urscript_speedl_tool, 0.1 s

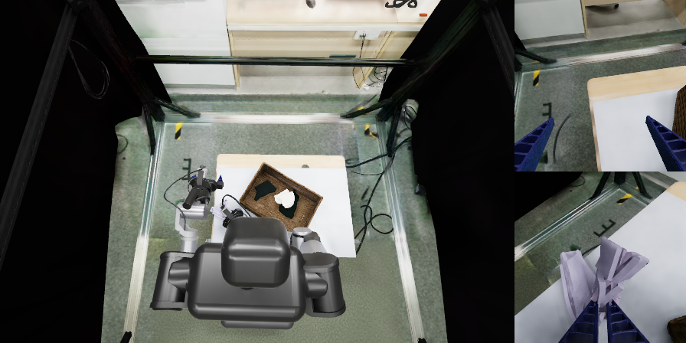R -188 1375 216, -55 65 52, 69 1 72, 10. L -254 1197 376, 12 60 79, 99 1 -15, 103. Camera 1432, -1 95 31, 100 1 0

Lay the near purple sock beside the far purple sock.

speedl(in_tool([-0.006, 0.000, 0.023, 0.00, 0.00, 0.00]), a=5) # right
rq_move(255) # right
speedl(in_tool([0.000, 0.000, 0.000, 0.00, 0.00, 0.00]), a=5) # left
rq_move(0) # left
